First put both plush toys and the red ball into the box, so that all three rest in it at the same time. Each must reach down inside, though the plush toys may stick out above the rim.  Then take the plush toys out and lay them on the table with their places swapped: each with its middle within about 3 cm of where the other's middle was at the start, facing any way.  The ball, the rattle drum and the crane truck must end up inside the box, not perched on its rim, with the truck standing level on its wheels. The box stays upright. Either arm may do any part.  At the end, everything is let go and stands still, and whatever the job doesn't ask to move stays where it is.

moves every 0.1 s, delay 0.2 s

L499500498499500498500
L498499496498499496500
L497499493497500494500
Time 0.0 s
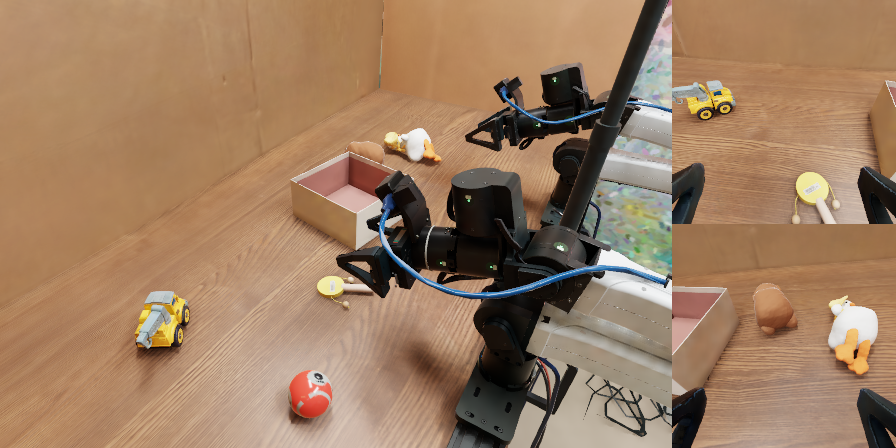C536 R579597474421540547554508584093 L509595373417525549550496586093

L496494492498500493500
L492488485496501489500
L489489480494502484500
L484490474492503478500
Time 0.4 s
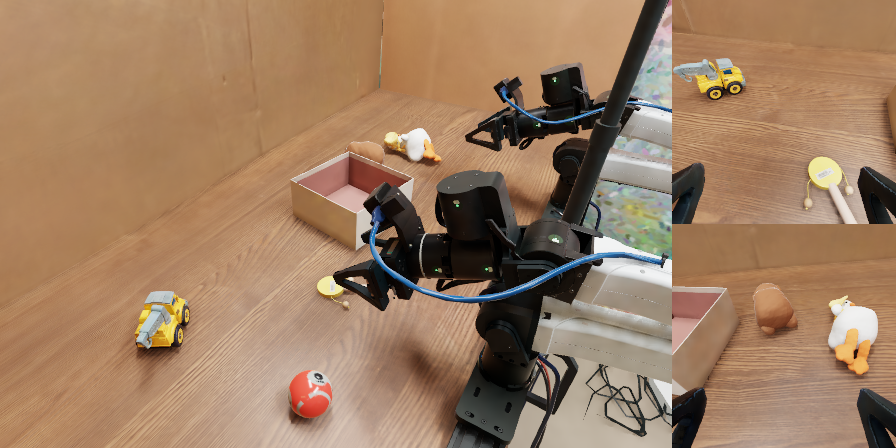C536 R579597474421540547554508584093 L507599368418537543545495589093

L482490475491505475500
L477489472490506474500
L473489467488506474500
L470494461487504475500
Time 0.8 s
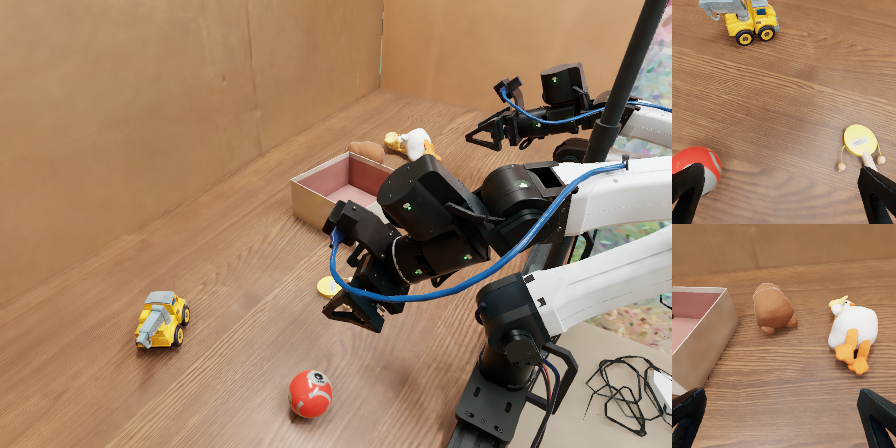C536 R579597474421540547554508584093 L503603355434568532534489593093

L469498458485503475500
L474511460483501475500
L477519464482500476500
L485522473484499480500
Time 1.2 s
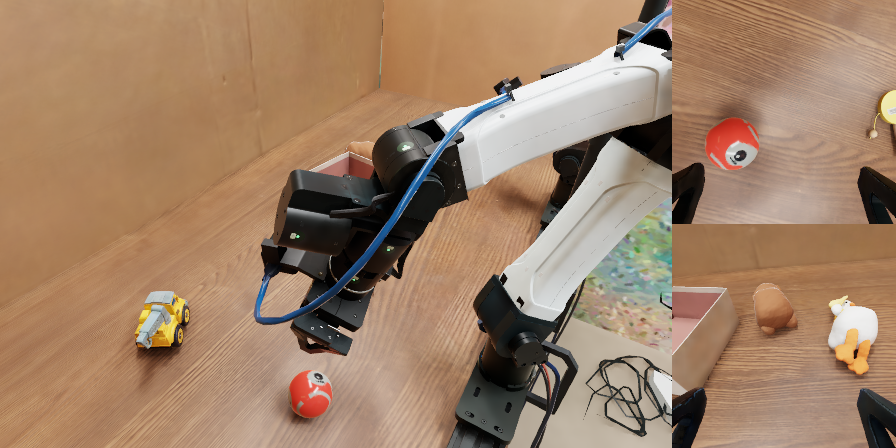C536 R579597474421540547554508584093 L496606344467591524530486594093

L490519481486499485500
L492507488490499493500
L491498493494499499500
L491493495496499502500
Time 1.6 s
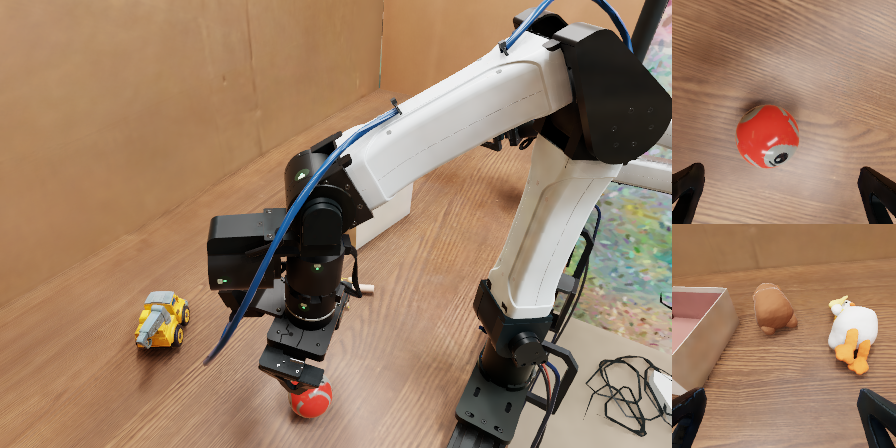C536 R579597474421540547554508584093 L494615337491599511527492596093

L491493497497499502500
L491493498
L491493499
L493495499
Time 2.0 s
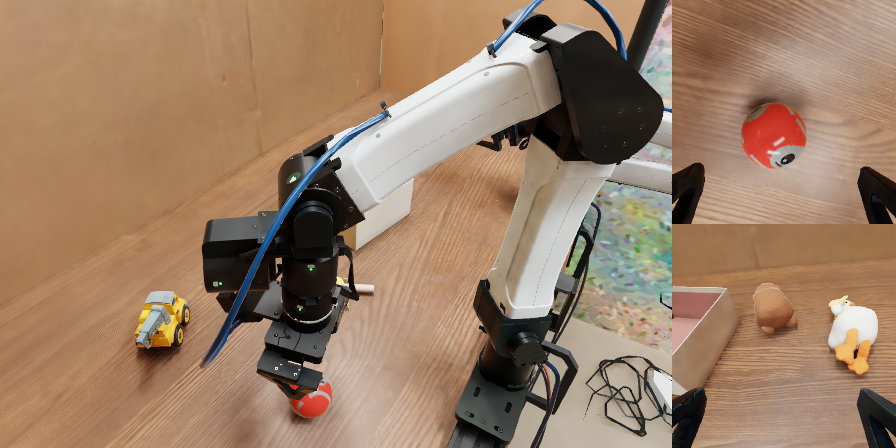C536 R579597474421540547554508584093 L493616336493599508527494596093

L497498499
hold
hold
hold
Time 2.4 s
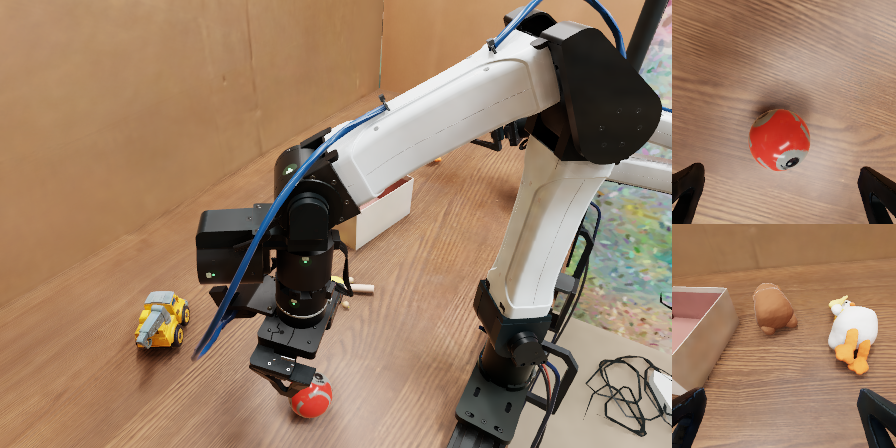C536 R579597474421540547554508584093 L491614336491599507527496596093

hold
L503512500501498499500
L506524500501496498500
L510537499502493497500
L516547498502490495500
L516545499502491496500
L515540499501493496500
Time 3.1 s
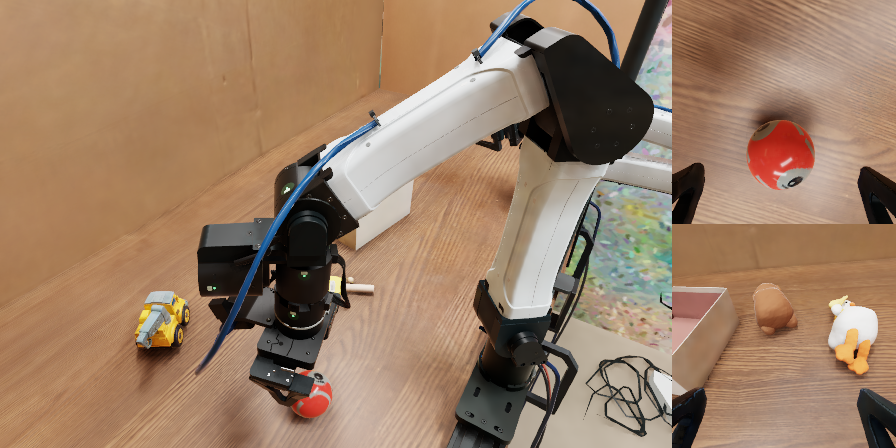C536 R579597474421540547554508584093 L491621336490599506523496597093

L513533499501496497500
L512530499501497497500
L509518499501498497490
L505507498501498498490
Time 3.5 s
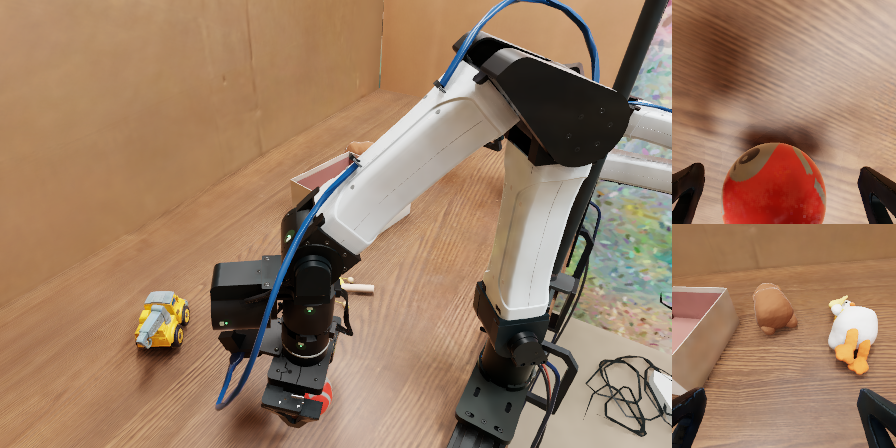C536 R579597474421540547554508584093 L492632336491599507518495598093

L504503498501498499486
L503502498501498500490
L503502498501499500495
L503502497
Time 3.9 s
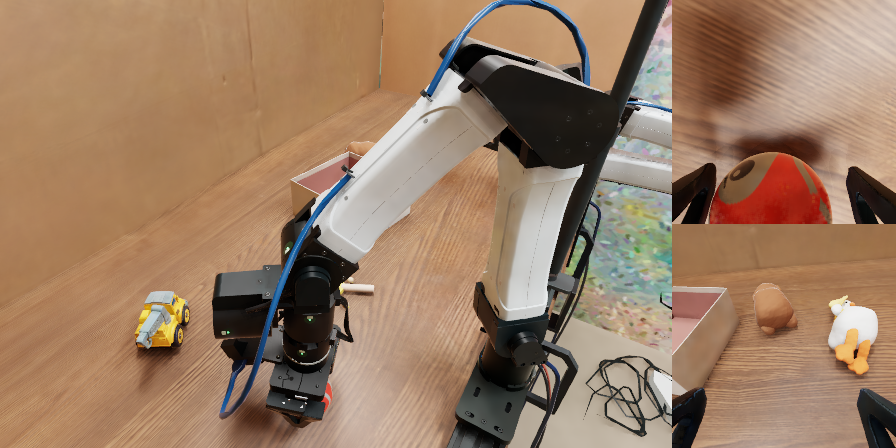C536 R579597474421540547554508584093 L492634336492599507518495598077

L503502497
L503502497
L503502499500499500490
L503502500500500499490
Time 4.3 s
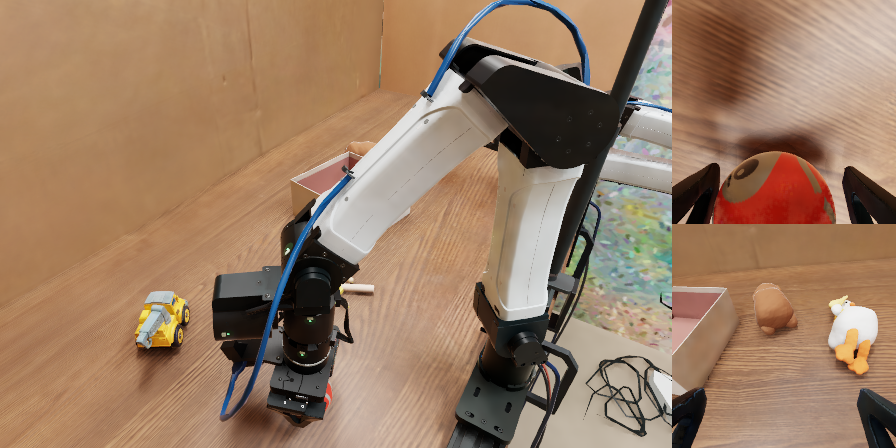C536 R579597474421540547554508584093 L492634335492599507517495598075

L503502501500500499495
L503502501
L503502501
L503502501
